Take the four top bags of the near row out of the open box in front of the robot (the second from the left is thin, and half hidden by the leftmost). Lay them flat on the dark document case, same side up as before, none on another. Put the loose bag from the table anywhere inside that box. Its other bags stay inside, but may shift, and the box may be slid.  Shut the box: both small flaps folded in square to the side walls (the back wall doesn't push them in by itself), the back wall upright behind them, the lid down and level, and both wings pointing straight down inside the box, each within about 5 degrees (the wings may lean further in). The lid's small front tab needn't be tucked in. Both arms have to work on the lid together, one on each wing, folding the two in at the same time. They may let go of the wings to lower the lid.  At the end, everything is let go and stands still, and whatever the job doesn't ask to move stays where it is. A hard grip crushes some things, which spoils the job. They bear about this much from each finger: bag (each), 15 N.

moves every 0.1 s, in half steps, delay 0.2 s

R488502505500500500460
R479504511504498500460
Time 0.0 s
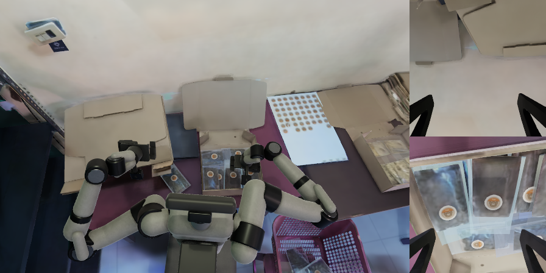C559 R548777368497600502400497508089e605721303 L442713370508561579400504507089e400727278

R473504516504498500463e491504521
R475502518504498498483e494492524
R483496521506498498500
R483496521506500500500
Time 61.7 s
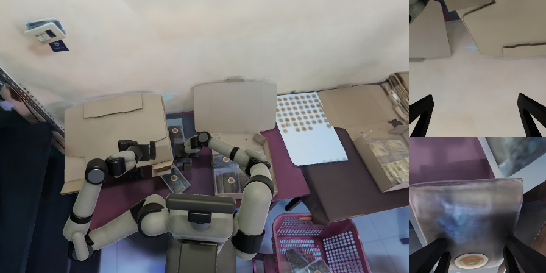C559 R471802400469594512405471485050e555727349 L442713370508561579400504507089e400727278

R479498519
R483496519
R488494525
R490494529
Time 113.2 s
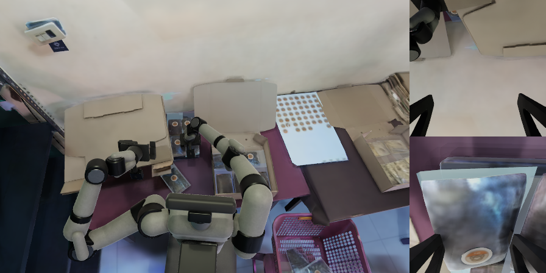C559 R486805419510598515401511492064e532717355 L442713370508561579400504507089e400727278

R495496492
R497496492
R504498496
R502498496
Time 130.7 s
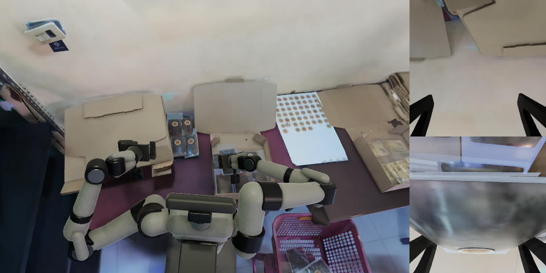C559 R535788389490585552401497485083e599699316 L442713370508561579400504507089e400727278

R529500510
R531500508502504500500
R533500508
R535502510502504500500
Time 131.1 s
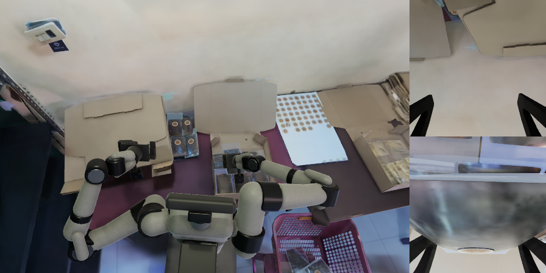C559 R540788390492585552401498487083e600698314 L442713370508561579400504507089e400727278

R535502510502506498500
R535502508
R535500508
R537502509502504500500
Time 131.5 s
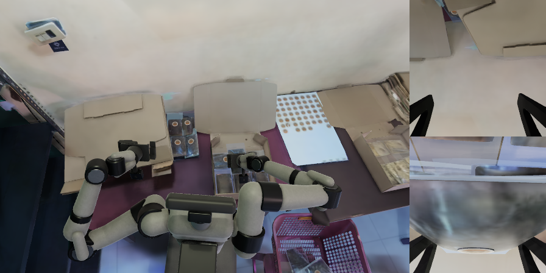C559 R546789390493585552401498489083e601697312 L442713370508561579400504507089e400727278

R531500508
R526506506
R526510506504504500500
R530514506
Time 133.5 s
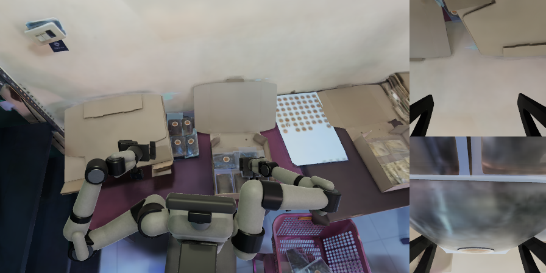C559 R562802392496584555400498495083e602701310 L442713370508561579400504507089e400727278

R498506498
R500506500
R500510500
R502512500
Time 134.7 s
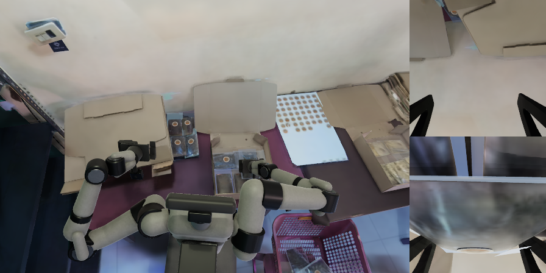C559 R562806391496584554400499494087e602705311 L442713370508561579400504507089e400727278

hold
hold
hold
hold
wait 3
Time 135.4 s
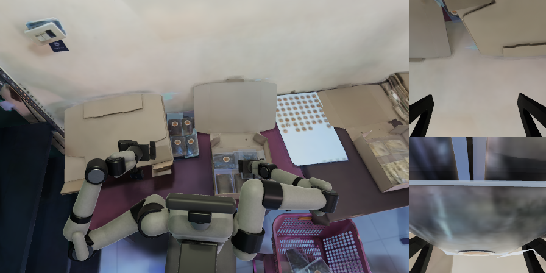C559 R563807391496584554400499495090e602705311 L442713370508561579400504507089e400727278

hold
R500486502
R504476504
R506468504
R508472501
R502474502
R498472502
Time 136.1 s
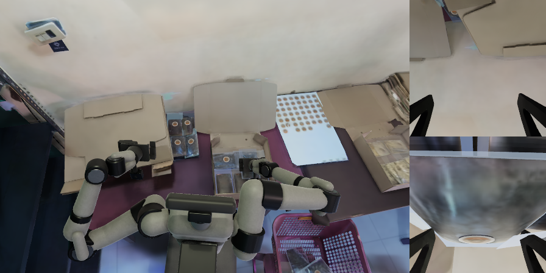C559 R563803391496584554400499494090e602702310 L442713370508561579400504507089e400727278

R498468506498504500500
R500466506
R500466504
R500474502
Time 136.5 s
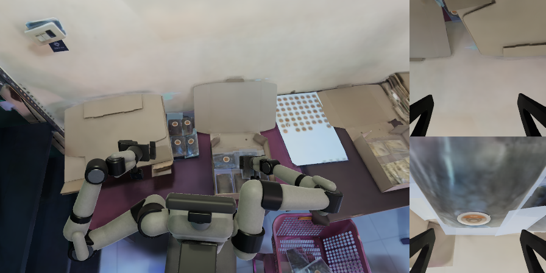C559 R563798392496584553400498495090e602699310 L442713370508561579400504507089e400727278

R492484507496514502500
R485488511492524507500
R477488514492522507500
R473486516494522506500
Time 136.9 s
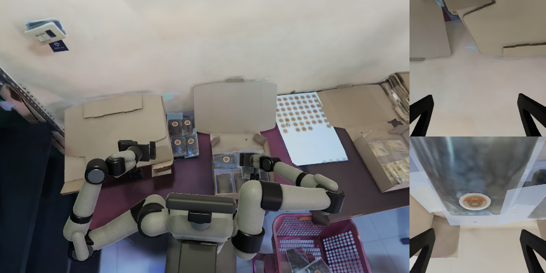C559 R563794393499586552400497502090e602697310 L442713370508561579400504507089e400727278

R473488514492526507500
R477488514494522506500
R475488514494522506500
R477490514493526509500
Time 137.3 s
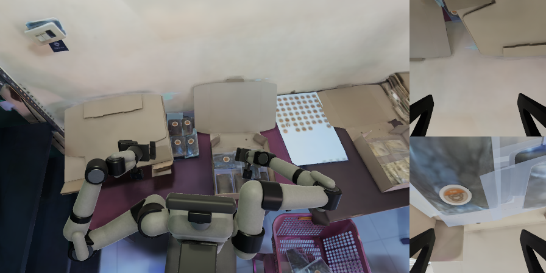C559 R559792396503588547402493520090e601699313 L442713370508561579400504507089e400727278

R477490514494522506500
R479490513494522506500
R477490512492526507500
R479490513492522507500
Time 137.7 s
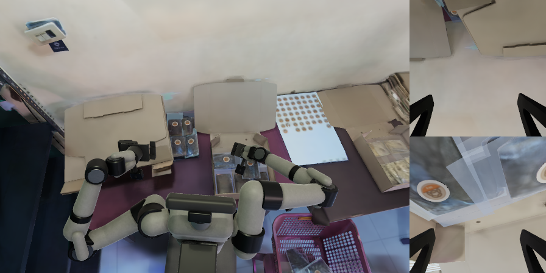C559 R555790398506591542407490536090e600701316 L442713370508561579400504507089e400727278

R479494511492522507500
R481494513492526507500
R483494511492522507500
R479496509492522507500e491526515
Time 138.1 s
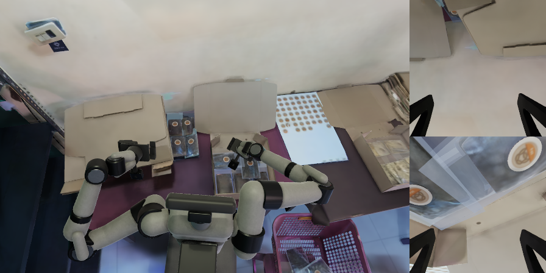C559 R550788401508593536415488551090e598704319 L442713370508561579400504507089e400727278

R481498511490526505500e489530517
R474502508490524507500
R470502508491520509500
R479502513492522507500
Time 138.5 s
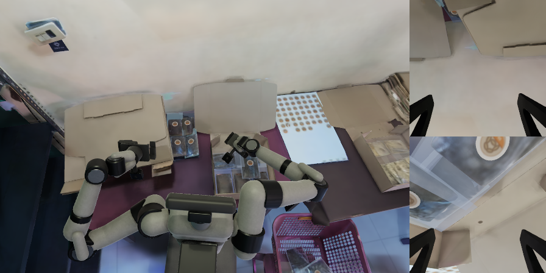C559 R546787405510595531425487565090e596708323 L442713370508561579400504507089e400727278

R479500515492522505500
R482502507492516505500
R483504509492516505500
R483504511492520505500
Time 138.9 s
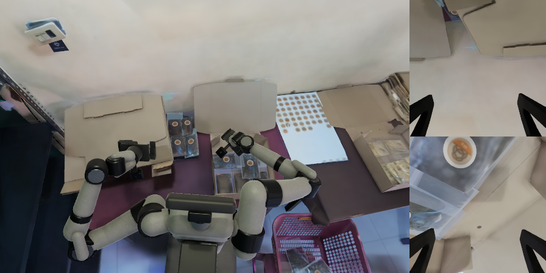C559 R542786408510596525436487575090e593713327 L442713370508561579400504507089e400727278

R477504514492522507500
R476502508492514507500
R481504509492516505500
R481504511492520505500
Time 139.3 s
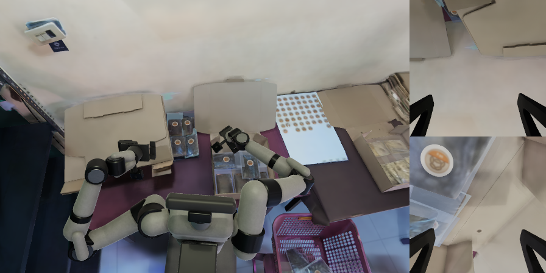C559 R538786411509597520446488583090e589716331 L442713370508561579400504507089e400727278

R475502514492522507500
R478502508492514507500
R481502509492514507500
R481504511490520505500e472496526
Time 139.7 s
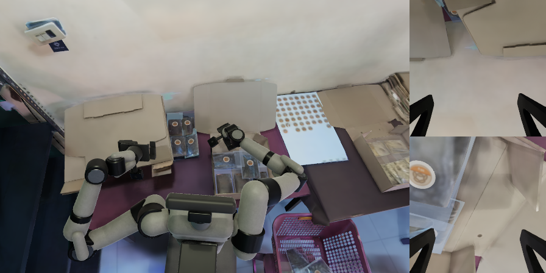C559 R534786414508598516458489590090e585719335 L442713370508561579400504507089e400727278

R475504514490522507500e466492528
R477496510494514504500
R477498510494514504500
R479502511492518505500
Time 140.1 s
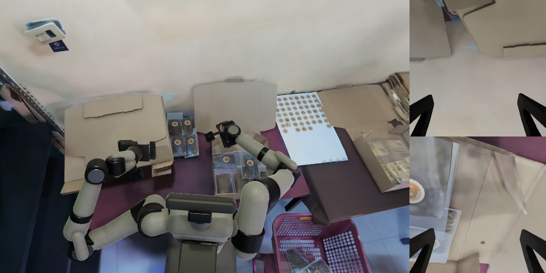C559 R531787417506599510471492595090e579720340 L442713370508561579400504507089e400727278

R475502514492520507500
R479500509494516504500e473488522
R478506508492516505500e471484522
R479506515494516504500
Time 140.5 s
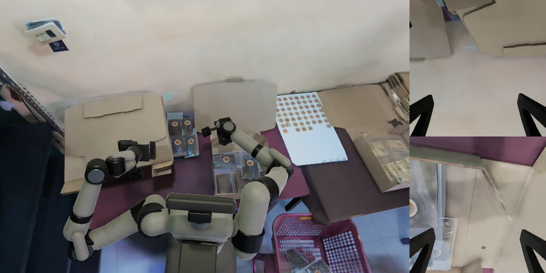C559 R527787420503600506483495598090e574721343 L442713370508561579400504507089e400727278

R475506516494518506500
R477504510494514504500
R488514501496506502500
R496524496e492494505
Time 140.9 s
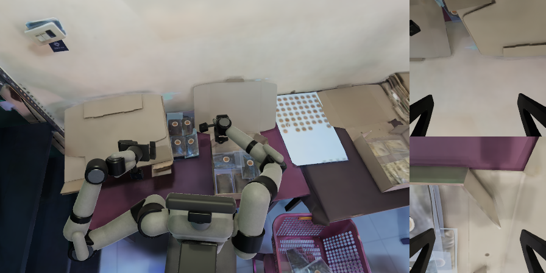C559 R523788423501600502494498600090e568720347 L442713370508561579400504507089e400727278

R502526496e494494502
R504522494
R498516496
R498520494
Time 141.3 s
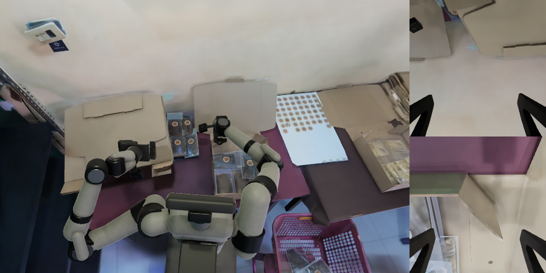C559 R523792423500600501497499600090e566720348 L442713370508561579400504507089e400727278

R498522494
R498520494
R498516494
R500514496
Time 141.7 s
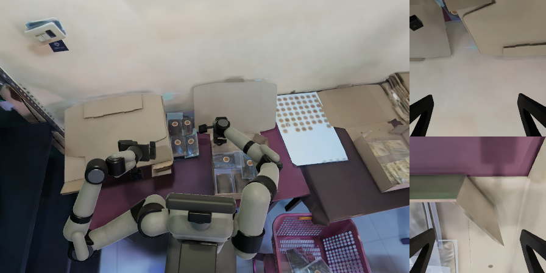C559 R522794423500600501497499600090e565721348 L442713370508561579400504507089e400727278

R502512496
R502510494
R499508490
R501506488e504492500
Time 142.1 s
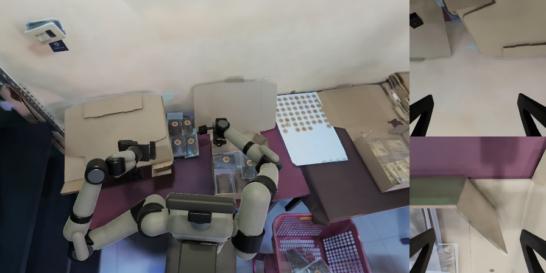C559 R522796423499600501497499600090e565722348 L442713370508561579400504507089e400727278

R499506486e506492500
R505504488
R503500490
R501504486
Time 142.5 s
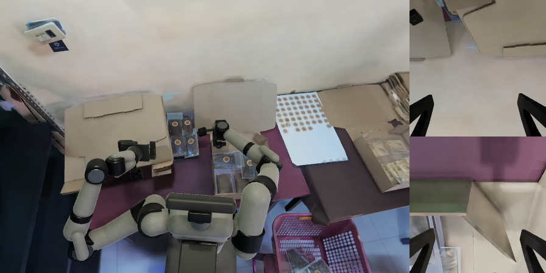C559 R522798421500600501496499600090e565722348 L442713370508561579400504507089e400727278

R501504484
R501504486
R501504490
R500504494
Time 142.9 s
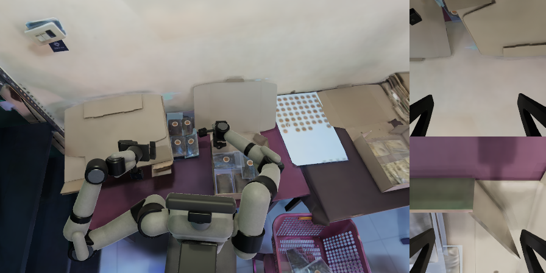C559 R522797420500600501496499600090e567721347 L442713370508561579400504507089e400727278

R500504494
R500504494
R500504494
R500502496
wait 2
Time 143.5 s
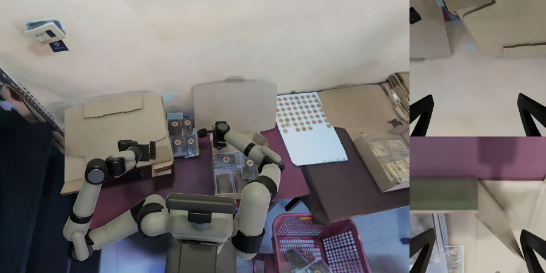C559 R522798419500600501496499600090e567721347 L442713370508561579400504507089e400727278

hold
R500500498500502500460
R500500498500500500460
R500500500500500500460
R500500500500500500460
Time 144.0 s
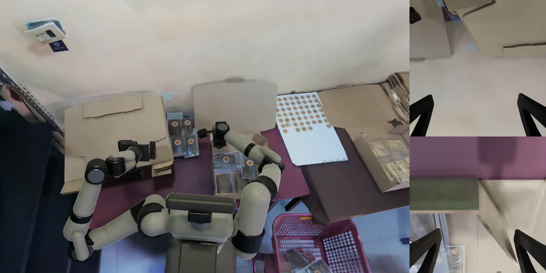C559 R522798419500600501497499600066e567721347 L442713370508561579400504507089e400727278

R500500500500500500461
R500500500500500500476
hold
hold
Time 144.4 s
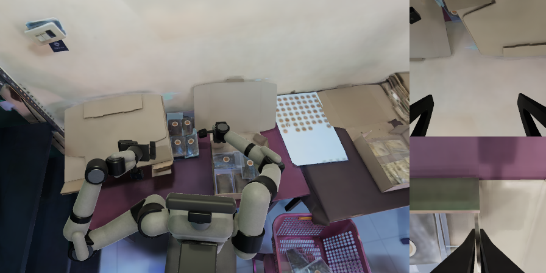C559 R522798419500600501497499600004e567721347 L442713370508561579400504507089e400727278

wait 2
R500500502500500500525
R500500502500500500525
R500500500500500500519
hold
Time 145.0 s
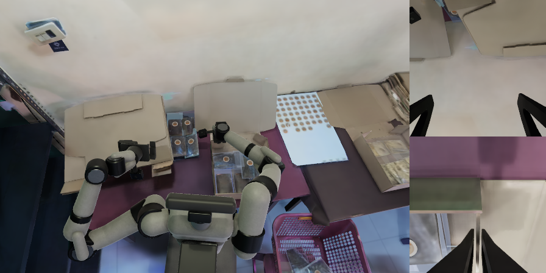C559 R522798419500600501497499600016e567721347 L442713370508561579400504507089e400727278

hold
hold
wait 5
R512500501500500500540
R524500502500500500540
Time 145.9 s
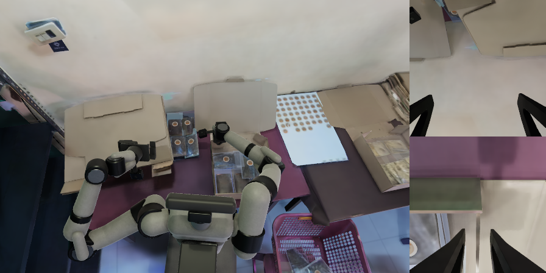C559 R522798419500600501497499600026e568721347 L442713370508561579400504507089e400727278

R532500502500500500540
R524498502500502502532
R520498505500500502520
R522498504500500500508
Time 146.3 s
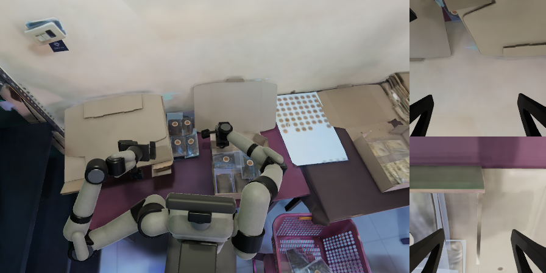C559 R527798419501600501496500600076e569721346 L442713370508561579400504507089e400727278

R528500504
R532498506
R532498506
R532498506
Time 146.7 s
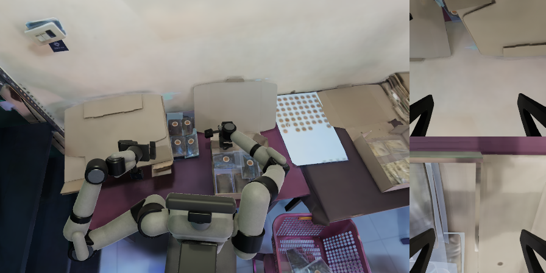C559 R531798419501600501496499600089e572720345 L442713370508561579400504507089e400727278

R530500506
R531500508
R533500508500500502500
R534500506
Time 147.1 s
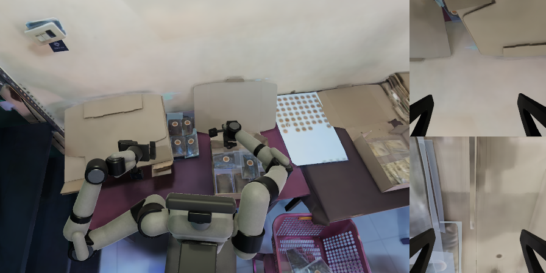C559 R536798420501600501495499600089e574719344 L442713370508561579400504507089e400727278

R536502505
R534502506
R533502508
R533500508
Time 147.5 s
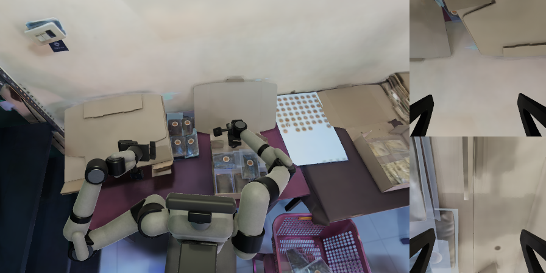C559 R542798422500600501495499600089e576719343 L442713370508561579400504507089e400727278

R524502504
R524502504
R526502506498500500500
R534500506
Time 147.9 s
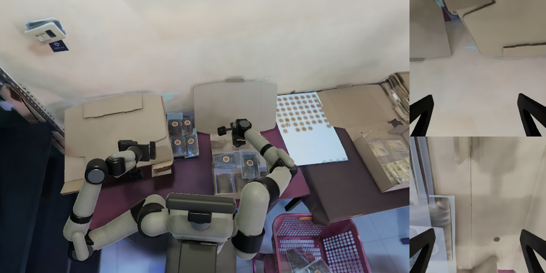C559 R547798423500600501495499600089e577718342 L442713370508561579400504507089e400727278

R534498506
R535498508
R535498508
R534498506
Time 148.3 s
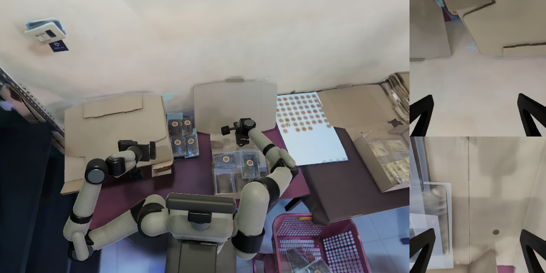C559 R553798424500600501494499600089e578718342 L442713370508561579400504507089e400727278

R526498504
R528498504
R530500504500500500500
R536500502e510506493
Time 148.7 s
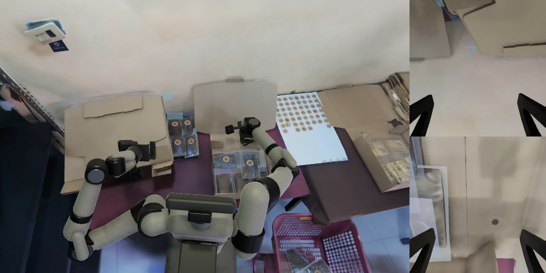C559 R558798425500600501494499600089e579718341 L442713370508561579400504507089e400727278

R536500502
R536502500
R534502500
R534500500
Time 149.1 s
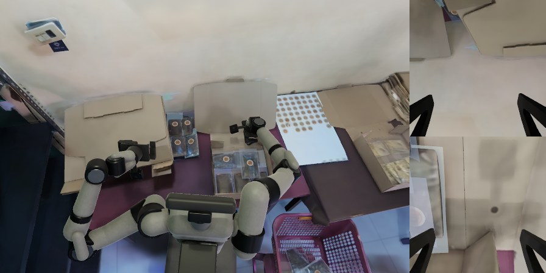C559 R564798426499600501494499600089e580718340 L442713370508561579400504507089e400727278

R530500500
R528502498
R524500498
R528500496
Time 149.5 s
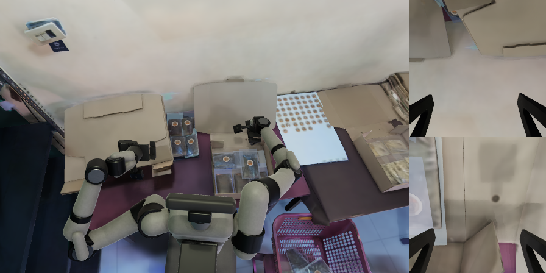C559 R568798426499600501494499600089e581717340 L442713370508561579400504507089e400727278

R528500496
R524502496
R520502497
R518500499
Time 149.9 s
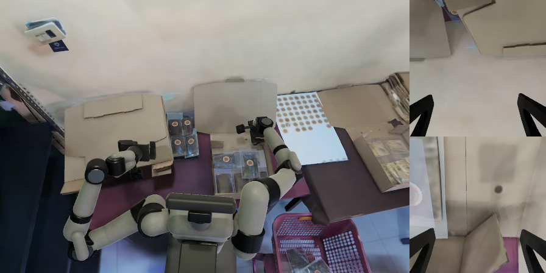C559 R572798426499600501494499600089e582717339 L442713370508561579400504507089e400727278

R518500499
R518500499
R518500499
R514500499
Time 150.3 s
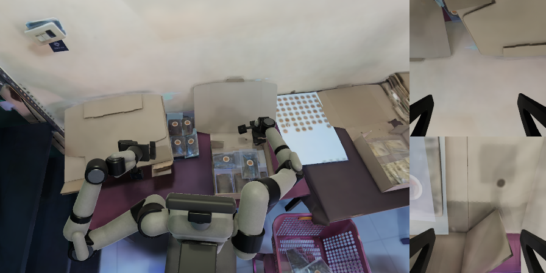C559 R574798425499600500494500600089e582717339 L442713370508561579400504507089e400727278

R510500497
R508500493
R505500490
R501500490
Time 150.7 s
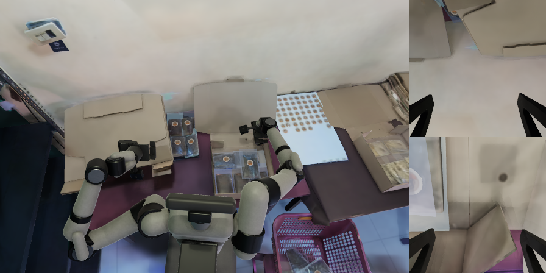C559 R576798425500600500494500600089e583717339 L442713370508561579400504507089e400727278

R499502488
R501504488
R503502488
R501502488
